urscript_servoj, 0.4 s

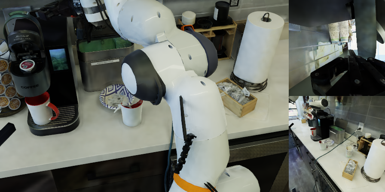R joints 20 23 1 -83 82 129 -93, 707 428 431, 26 93 -27, -95 29 10, 0. Camera -376 210 974, 74 -11 -66, -15 -99 0
servoj([0.3458, 0.3938, 0.0153, -1.4547, 1.4295, 2.2439, -1.6308])
rq_move(255)

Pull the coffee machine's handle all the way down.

servoj([0.3892, 0.1245, 0.0598, -1.7897, 1.4924, 2.3345, -1.6653])
